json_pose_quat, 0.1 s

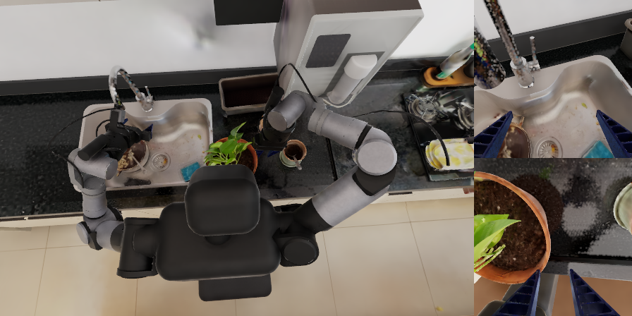R 286 -174 173, -7 18 -98, -5 -98 -18, 36. L 443 310 201, 79 -23 -56, -28 -96 -1, 103. Camera -6 -50 1058, 31 -2 -95, -7 -100 0
{"right": {"position": [0.286, -0.174, 0.173], "rotation": [0.090, -0.995, 0.020, 0.039], "gripper": 0.036}, "left": {"position": [0.443, 0.310, 0.201], "rotation": [0.063, 0.874, -0.130, 0.463], "gripper": 0.103}}

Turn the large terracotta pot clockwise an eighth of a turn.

{"right": {"position": [0.287, -0.168, 0.172], "rotation": [0.091, -0.995, 0.021, 0.043]}}
